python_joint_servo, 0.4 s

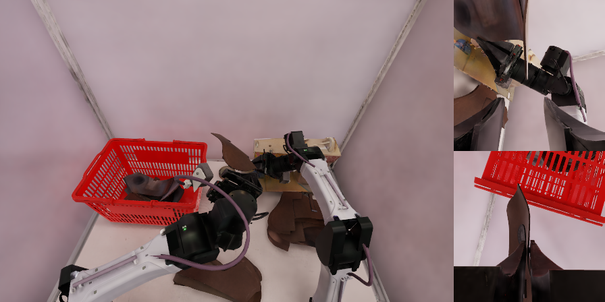R joints 5 111 112 -59 -45 109, 443 -118 282, 30 74 -60, -94 14 -30, 2. L joints -72 99 113 -30 -62 -74, 273 -81 430, 98 -12 -15, 7 -51 86, 40. Camera -68 -22 878, 71 -2 -71, -3 -100 0
right.servo_j([0.095, 1.934, 1.950, -1.021, -0.777, 1.910])
right.gripper.move(0.002)
left.servo_j([-1.255, 1.727, 1.980, -0.517, -1.076, -1.288])
left.gripper.move(0.040)

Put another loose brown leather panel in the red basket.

right.gripper.move(0.000)
left.servo_j([-1.144, 1.839, 2.136, -0.570, -0.988, -1.283])
